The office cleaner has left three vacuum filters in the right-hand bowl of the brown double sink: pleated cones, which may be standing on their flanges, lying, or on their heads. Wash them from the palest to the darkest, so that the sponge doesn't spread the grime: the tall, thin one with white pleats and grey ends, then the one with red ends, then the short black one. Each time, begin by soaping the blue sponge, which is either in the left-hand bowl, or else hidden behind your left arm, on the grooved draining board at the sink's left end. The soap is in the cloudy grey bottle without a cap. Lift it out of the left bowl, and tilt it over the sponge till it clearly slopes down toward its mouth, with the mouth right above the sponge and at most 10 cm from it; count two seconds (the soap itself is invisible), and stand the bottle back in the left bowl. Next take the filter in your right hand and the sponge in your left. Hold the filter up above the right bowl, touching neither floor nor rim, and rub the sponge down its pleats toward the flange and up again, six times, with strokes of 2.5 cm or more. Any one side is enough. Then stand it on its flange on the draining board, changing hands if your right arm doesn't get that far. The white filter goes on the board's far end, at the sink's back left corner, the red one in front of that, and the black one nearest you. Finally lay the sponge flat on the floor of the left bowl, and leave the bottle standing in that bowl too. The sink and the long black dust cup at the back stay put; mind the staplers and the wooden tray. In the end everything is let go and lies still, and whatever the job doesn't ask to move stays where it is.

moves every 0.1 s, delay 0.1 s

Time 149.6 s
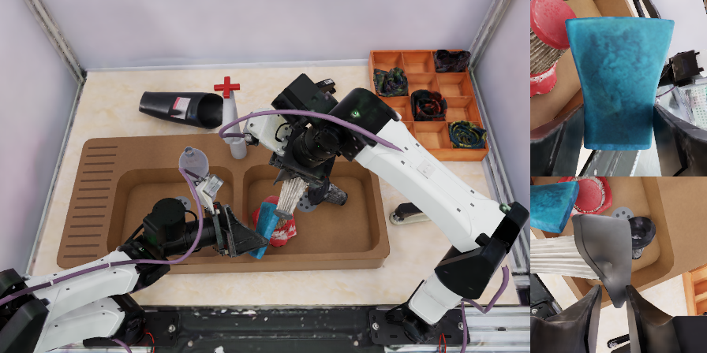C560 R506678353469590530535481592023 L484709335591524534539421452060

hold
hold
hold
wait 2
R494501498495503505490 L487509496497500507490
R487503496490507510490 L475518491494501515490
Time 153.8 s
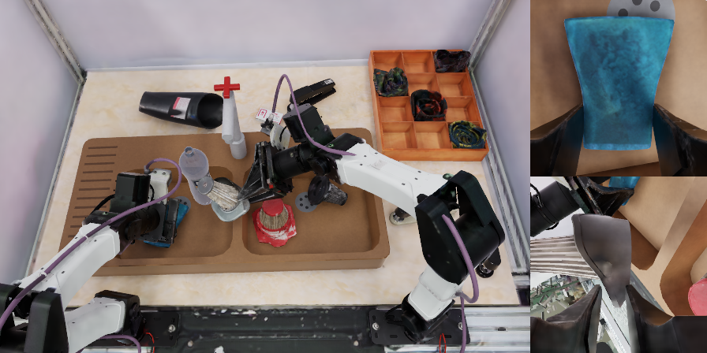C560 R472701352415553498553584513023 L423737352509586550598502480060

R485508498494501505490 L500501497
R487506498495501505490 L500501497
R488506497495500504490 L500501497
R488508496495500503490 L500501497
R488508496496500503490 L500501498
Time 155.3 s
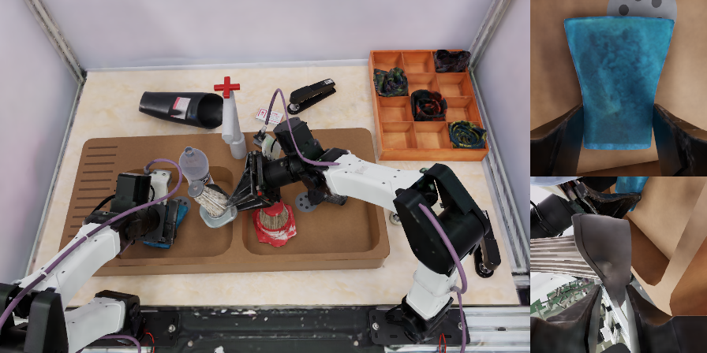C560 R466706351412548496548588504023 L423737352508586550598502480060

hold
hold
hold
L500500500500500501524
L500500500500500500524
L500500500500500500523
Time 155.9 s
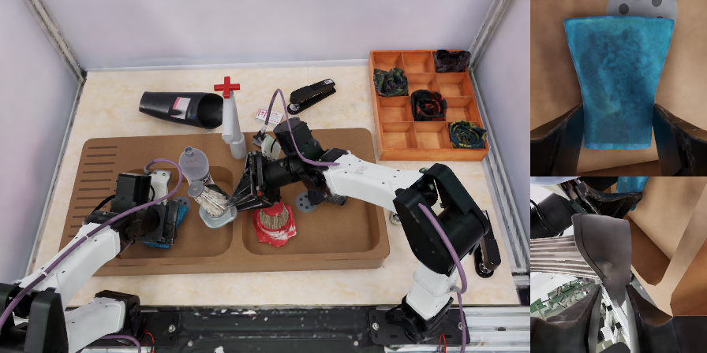C560 R466706351412548496548588504023 L423737351508587549598502480071

L501498503
L501497505
L500497504
L501497504
L500487486497498499500
L499477468492497498500
L507459466496493491486
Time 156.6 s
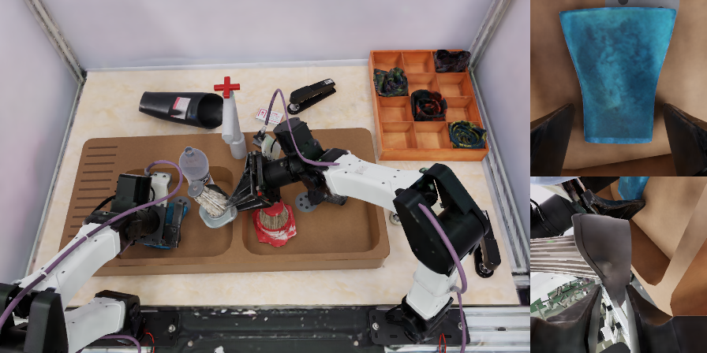C560 R466706351412548496548588504023 L422737349508588546598502480083

L517446471501490485486
L528442480506487481489
L535443485508485480500
L540443490509485481500
L541441496511483483500
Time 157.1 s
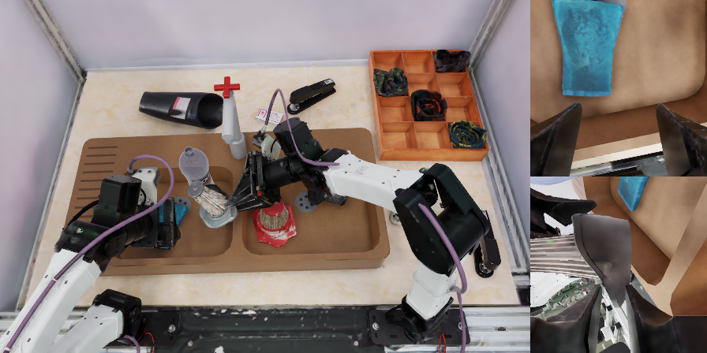C560 R466706351412548496548588504023 L431716343519580557598486487070

L543440499511485484500
L544440501511487484500
L533444514507487484500
L522447527504486485500
L508467537502486489500
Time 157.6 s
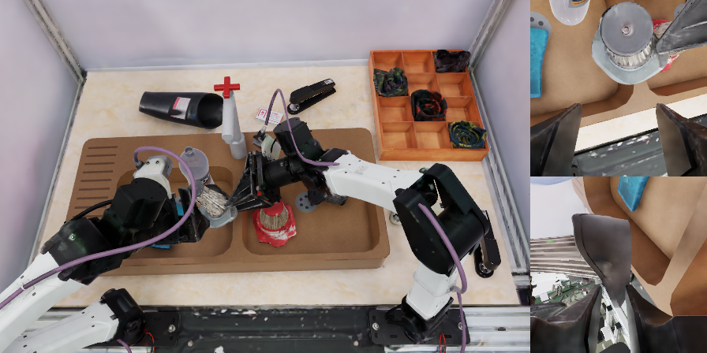C560 R466706351412548496548588504023 L450693340532567567594468487070

L503484536501490492500
L503498529501495495500
L505499522501498495500
L507499517503500496500
L507501515503501497500
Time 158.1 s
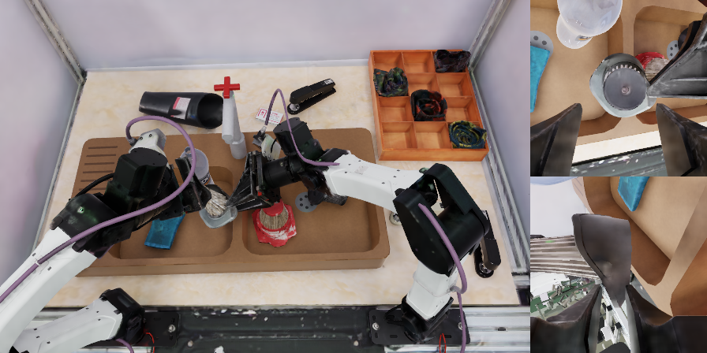C560 R466706351412548496548588504023 L450690351527568569593463501070

L506503513503501498500
L505507513
L505508511
L504508511501500500500
L504507511
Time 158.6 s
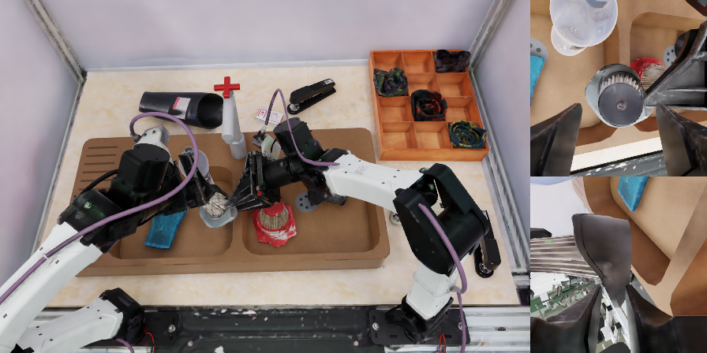C560 R466706351412548496548588504023 L452691354528567569592462500070

L503505510
L502504508
L501502506
L501502505
L500502505
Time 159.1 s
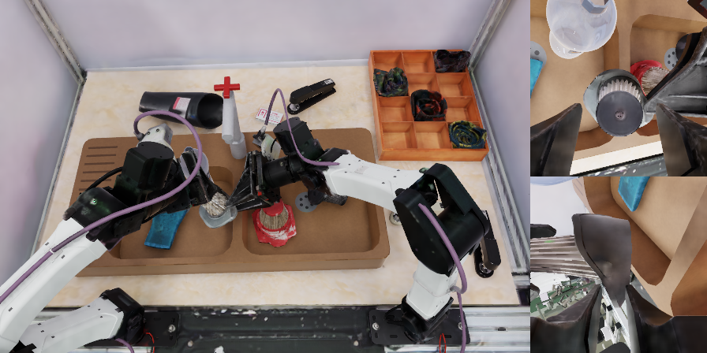C560 R466706351412548496548588504023 L452692355527567569593462500070

L500502505
L500502504
L501500503
L502499501
L501500501
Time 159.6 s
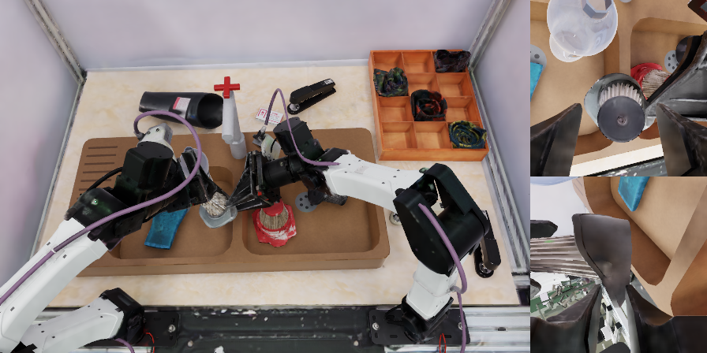C560 R466706351412548496548588504023 L452693356528566570592462500070

hold
hold
hold
hold
L500501499500500500460
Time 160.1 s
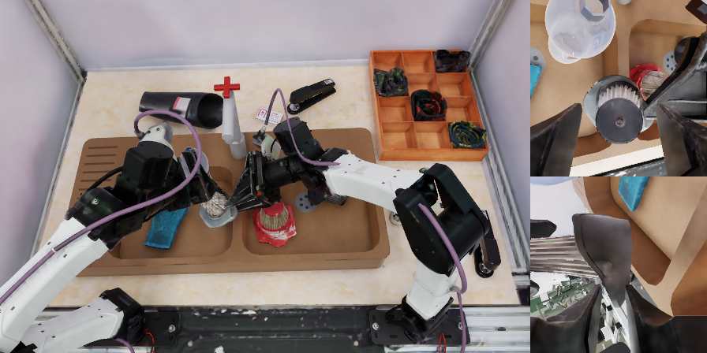C560 R466706351412548496548588504023 L453693357528566570592461499070

L500501499500500500460
L500500499500500500460
L499500499500500500460
L499499500500500500460
L499499500500500500460
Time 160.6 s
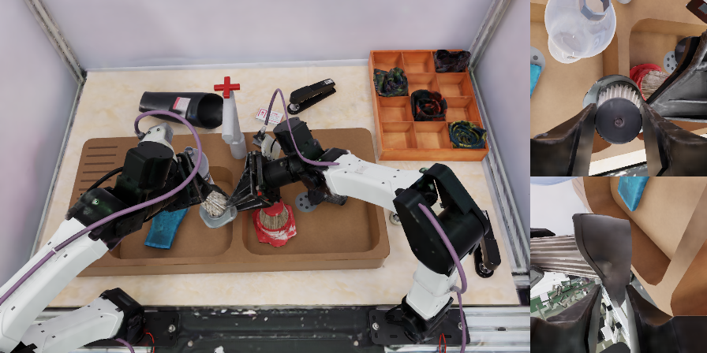C560 R466706351412548496548588504023 L453693357528566570592461499041

R500500500500500500514
R500500500500500500510
R500500500500500500509
hold
hold
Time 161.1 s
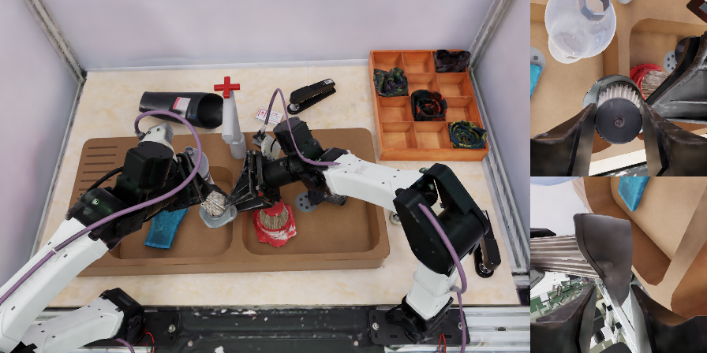C560 R466706351412548496548588504033 L453693357528566570592462499041

hold
R516499499500499498500
R530497497501498495500
R536496496501497495500
R537492498509496493540
R533490499517494491540
R525492498521492490534 L485503496499500504490
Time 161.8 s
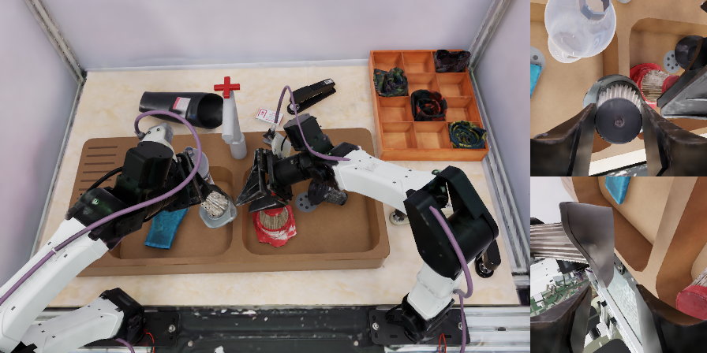C560 R473706351415553496553585506056 L453693356528566570592461499041

R519493502523493490506 L471506493497500509490
R517496504522494490500 L462508490496501512490
R515499503520495490500 L458507494497501513490
R514499503520495490500 L457505500498501513490
R513497502520495491500 L456503506499500513490
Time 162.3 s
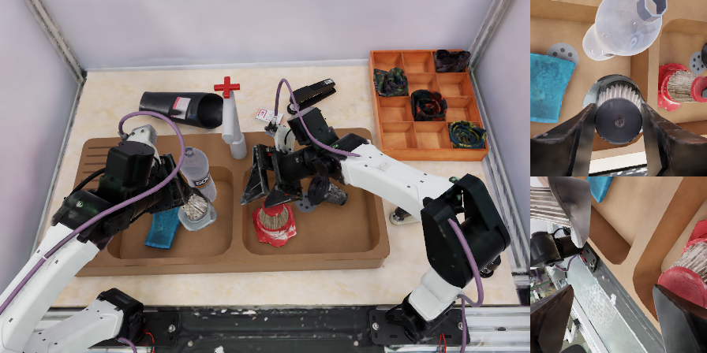C560 R479706352422562502560574529076 L439694356518570569596472504041

R510495501517495493500 L468501506500502510490
R509494502517495493500 L473498513501503510490
R509494503517495493500 L475495520502503510490
R509495502519495492500 L470494528502501511490
R509494501516496494500 L475491528503500509490
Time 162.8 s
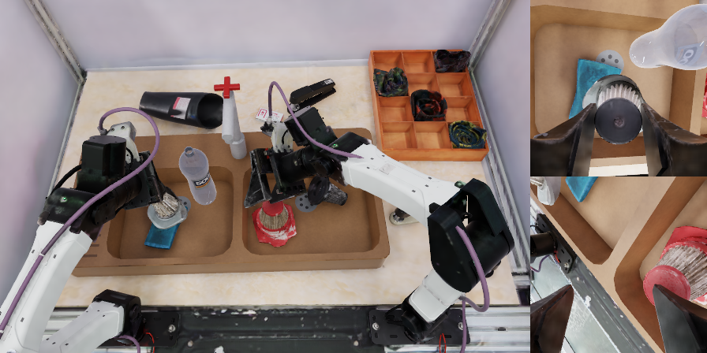C560 R480706353427568508564563545076 L424697360505574567599486508041

R509493502517496494500 L476490531504501509490
R509494502517496494500 L475487534505501509490
R509496502518495493500 L470487539505499509490
R508496501515496494500 L474488535505499508490
R509497501516496494500 L475489536505500507490
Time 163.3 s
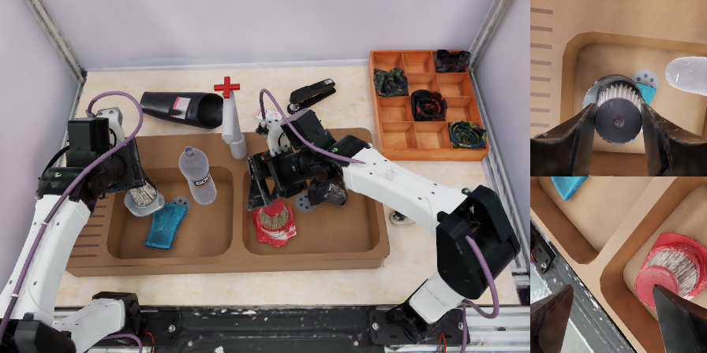C560 R481706353430570515564552556076 L414697368496575566599496512041

R511499502516496493500 L474489537505500507490
R512500501517495492500 L468489542505499507490
R511501500514496493500 L476489536505500505490
R513505499514497493500 L477489537505501505490
R515508498514497492500 L477488538505501504490
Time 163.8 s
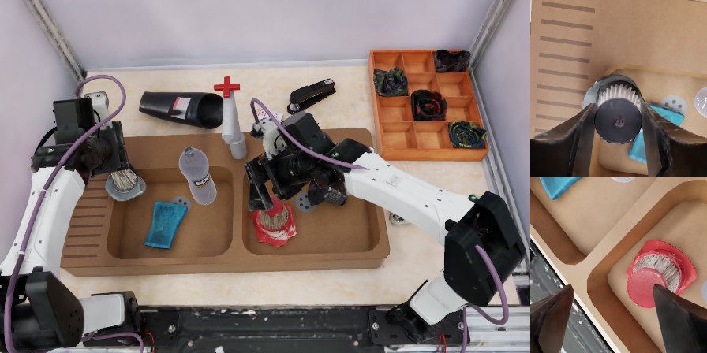C560 R482704354433571523563539567076 L403698378488575564599504515041

R516511497516497491500 L472488544505501504490
R513507499514497493500 L478490537504501503490
R512507501515497494500 L479491536504501503490
R513507503515497494500 L480489537505501503490
R514509502516498494500 L476487541505501503490
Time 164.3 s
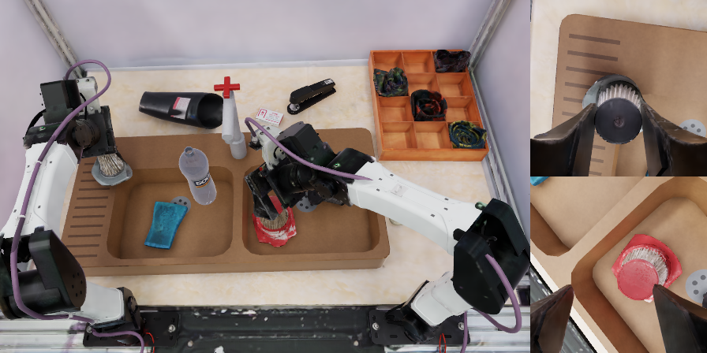C560 R485707353437573528562525574076 L394698389484575564598507516041

R513508502515498494500 L476489539505500503490
R511506503514498495500 L482497531504501502490
R510505504513498495500 L489502524504501501490
R510505503512499496500 L493504520504501501490
R510505502511499496500 L494504519504501501490
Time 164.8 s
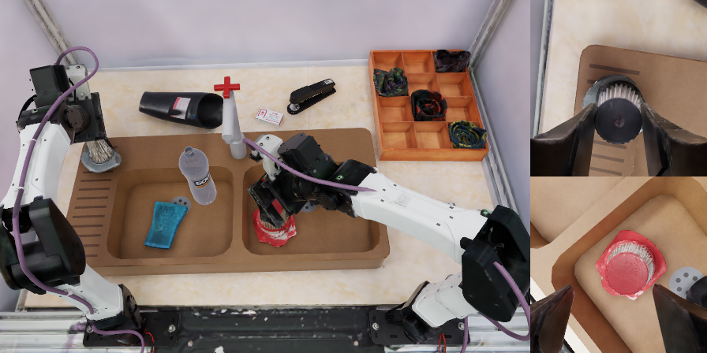C560 R488710353441573535561511579076 L386700398481575563598510517041

R509504502510499497500 L495502518505501501490
R508503503509499498500 L494502516504501501490
R508503503508499498500 L495502515504501501490
R508504502508500498500 L495504514503501500490
R507504501508500498500 L496506514503501500490
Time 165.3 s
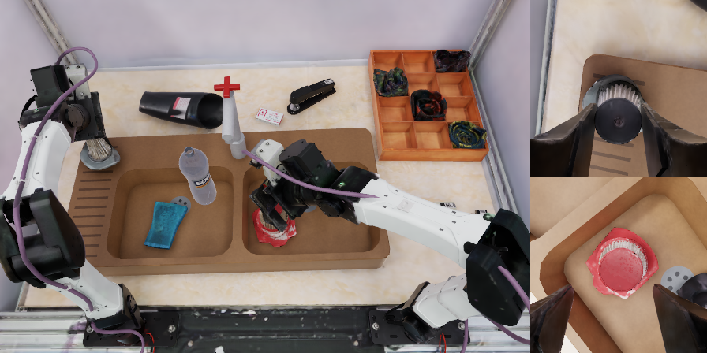C560 R490711353442572538559505580076 L384702401481574564598511517041

R507503501507500498500 L497504512503501500490
R506502501506500499500 L498501511503501500490
R505501502505501499500 L500500509503501500490
R505501502504501499500 L500500508
R505501502504501499500 L500500508
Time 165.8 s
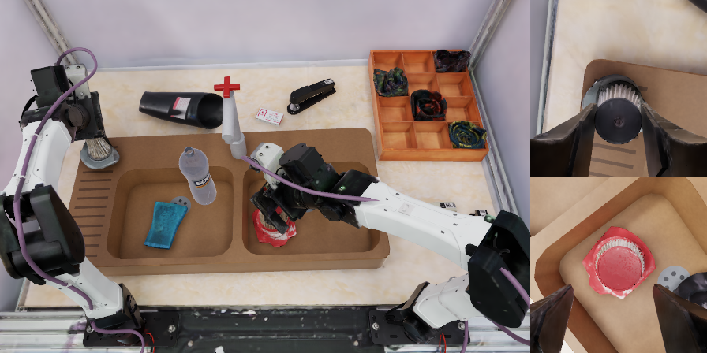C560 R490711352443572540559502581076 L383703402481574565598511517041

R505501501504501499500 L500500507
R505501501503500500500 L500500506
R503501501 L500500505
L500499503
hold
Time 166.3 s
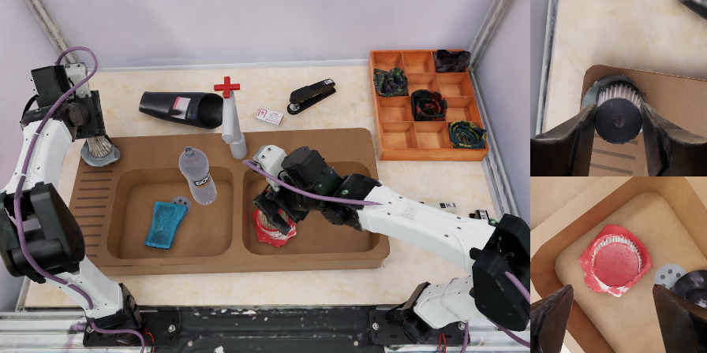C560 R491711352443571542559499581076 L383703404481573566598510516041

hold
R501502500
R501502500
R501502499
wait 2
L500500500500500500527
L500500500500500500527
L500499500500500500526
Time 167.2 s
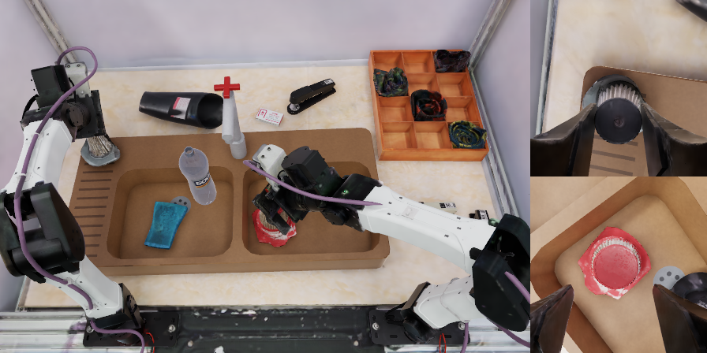C560 R491711353443570542559499581076 L383703404481572566598510516053

hold
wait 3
L504490489500499499500
L508480478499499498500
L519470470506499496520
L529458466513499495520
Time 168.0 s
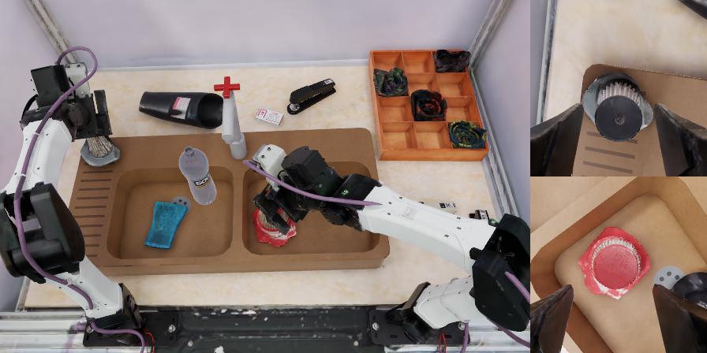C560 R491711353443570542559499581076 L384701402482573566598510516072

L538469465519499495515
L542489468519499495500
L540508477516500495500
L534516478513499498500
L529512477513497501500
